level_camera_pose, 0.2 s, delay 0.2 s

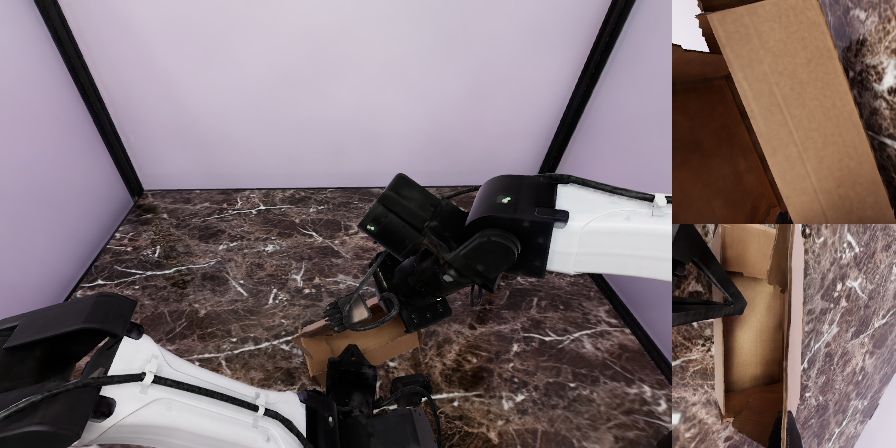R 67 412 310, -27 88 39, -37 -47 80, 1. L 19 510 285, 7 32 95, -5 95 -31, 0. Camera 580, -1 65 76, 100 1 0
R517603328473588539463453580001 L505628321507532595495595469000

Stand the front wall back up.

R517603328473588539463453580000 L506629319508537593494593463000
